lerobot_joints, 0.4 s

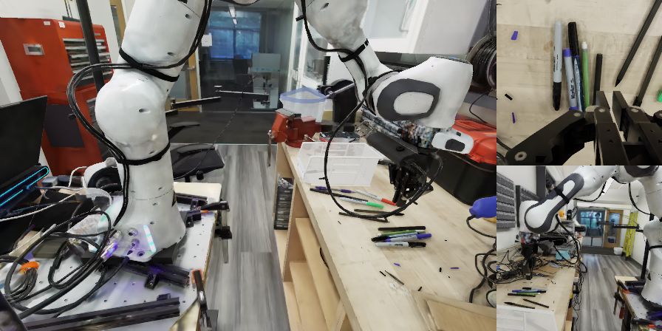R joints 17 28 -15 -110 13 138 -10, 633 32 106, 2 3 -100, -6 100 3, 12. Camera 209 -485 469, 3 89 -45, 100 -2 2
{"j1.pos": 16.9, "j2.pos": 27.8, "j3.pos": -15.2, "j4.pos": -109.6, "j5.pos": 13.2, "j6.pos": 138.5, "j7.pos": -10.2, "grip.pos": 13}

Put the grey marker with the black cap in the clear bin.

{"j1.pos": 12.7, "j2.pos": 34.2, "j3.pos": -15.0, "j4.pos": -100.8, "j5.pos": 12.8, "j6.pos": 135.0, "j7.pos": -11.1, "grip.pos": 31}
